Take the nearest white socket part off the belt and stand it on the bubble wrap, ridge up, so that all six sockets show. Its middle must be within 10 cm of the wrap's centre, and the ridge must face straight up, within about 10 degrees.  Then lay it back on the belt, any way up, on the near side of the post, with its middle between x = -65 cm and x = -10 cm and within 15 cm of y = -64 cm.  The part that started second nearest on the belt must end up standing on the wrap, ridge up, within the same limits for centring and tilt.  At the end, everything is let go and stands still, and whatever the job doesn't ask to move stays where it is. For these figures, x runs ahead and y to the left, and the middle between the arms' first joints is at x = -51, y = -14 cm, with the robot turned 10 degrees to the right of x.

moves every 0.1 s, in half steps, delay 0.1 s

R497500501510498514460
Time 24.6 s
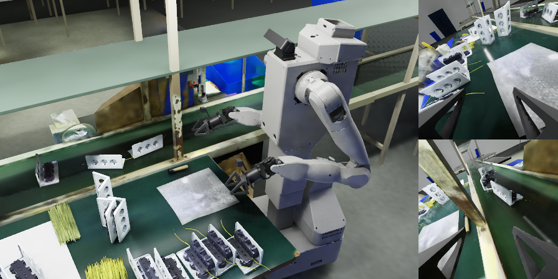C534 R484784687411534469479531593089e637793715 L525785573412537470481532593090e678791607

R494500501519496525460 L502504501
R496504499531490536460e497496626
R494510501538488540478e489494640
R491504503546484550494e477492647
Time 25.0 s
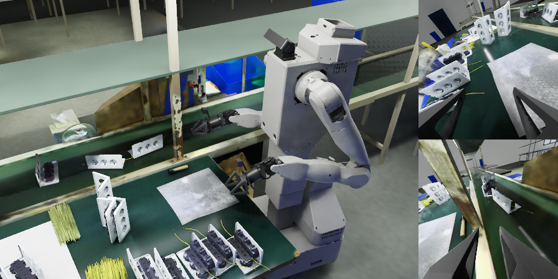C534 R482783687407522470474516595036e637793724 L525785573412537470481532593090e678791607

R487506501551480557500e470490637
R487508498555478557500e459488627
R485510497558476554500e450488616
R483508496556474550500e441488608
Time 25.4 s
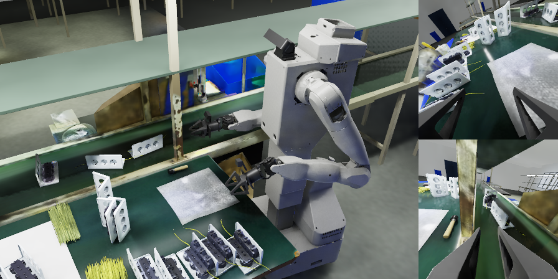C534 R480783687407501464465478591033e631792745 L525785573412537470481532593090e678791607

R481504496553474546500e435486596
R478500497552476540500
R476496496550476537500
R475496495548476535500
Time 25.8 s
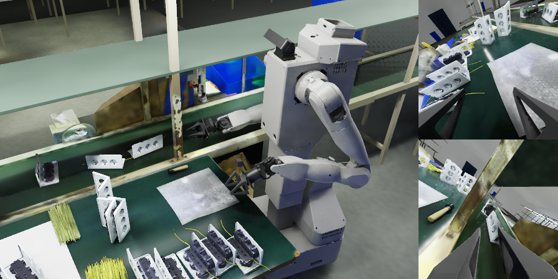C534 R476785687415490447465436568033e620789763 L525785573412537470481532593090e678791607

R471494492551476535500
R466498494553476532500
R466494494553476532500
R460492495553478532500
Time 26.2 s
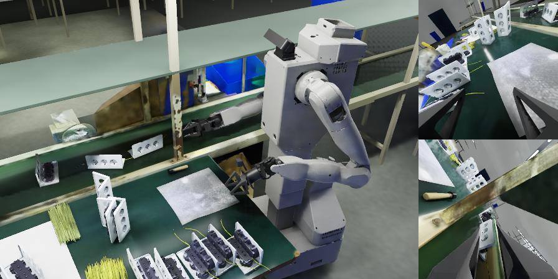C534 R471785686427494432475410535033e605784776 L525785573412537470481532593090e678791607

R456492494555478530500
R450492492556478528500
R444488493555480530500
R438486494555482530500
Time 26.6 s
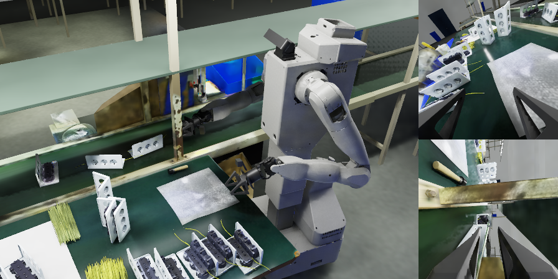C534 R462785684438509422492400495033e587778786 L525785573412537470481532593090e678791607

R437488493556482528500
R436486495557482529500
R432482500557482529500
R435480504557482529500
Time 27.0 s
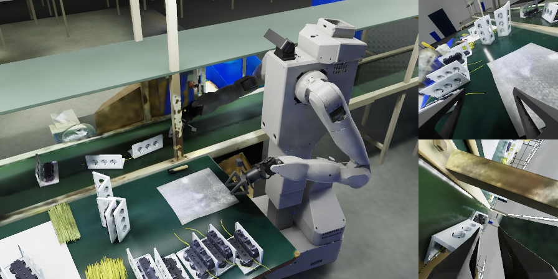C534 R451785683445529422513411457033e569770790 L525785573412537470481532593090e678791607

R442484507552484526500
R459484506535490519500
R460484512538488519500
R462494517549482521500
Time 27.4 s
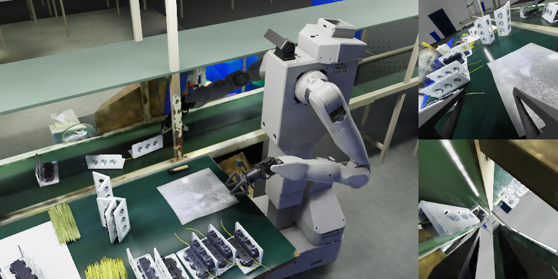C534 R441783684446545429531432434033e554762792 L525785573412537470481532593090e678791607

R462496527556476521500
R458474537550478522500
R461474539545480519500
R469486532541482511500e453442512
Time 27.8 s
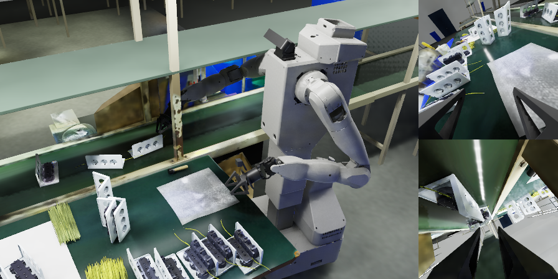C534 R435784689449562440549464421033e545754793 L525785573412537470481532593090e678791607

R476504520534486506500e457454502
R474508514531488504500
R471502504518494505500
R474502492505498503500e475488488
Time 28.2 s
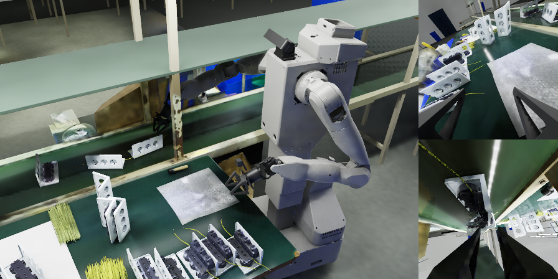C534 R431787694452574452558485420033e538747793 L525785573412537470481532593090e678791607

R490506486e483488496
R500502493
R496488499
R500494500
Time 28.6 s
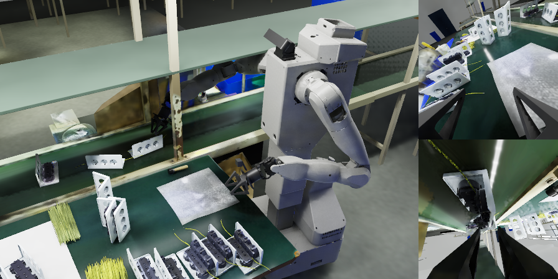C534 R430789692453574452559486420033e535745792 L525785573412537470481532593090e678791607

R501496498
R501496498
hold
hold
hold
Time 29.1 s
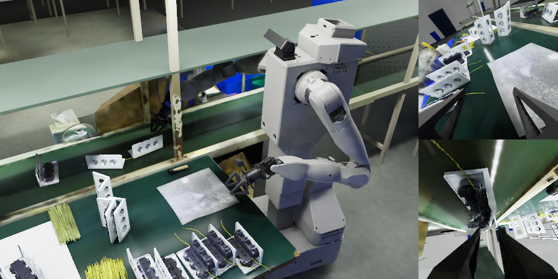C534 R429788692452574452559486420033e535746791 L525785573412537470481532593090e678791607

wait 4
R495510489
R490520479
R486528471
R486532467e476508474
R488530472e477498480
R481516482
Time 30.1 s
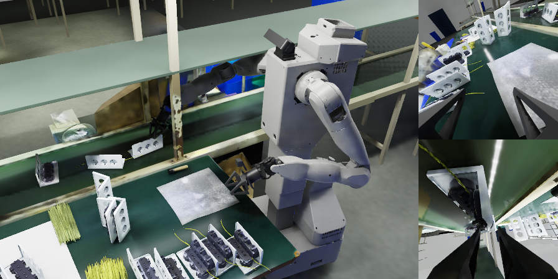C534 R428794687453574452559486420033e533748788 L525785573412537470481532593090e678791607

R478500490
R486504493
R496512492500500500480
R498514496500500500480e490488500
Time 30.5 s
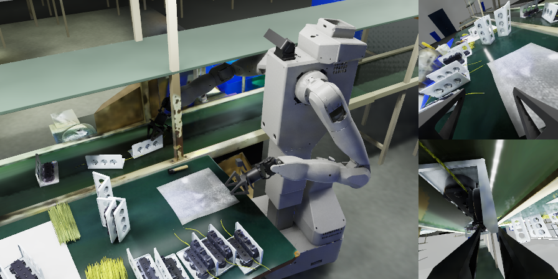C534 R424795686452573452558486420028e531748786 L525785573412537470481532593090e678791607

R498512499500500500476e492486504
R498502503502500501488
R495498504502500501494
R502506501
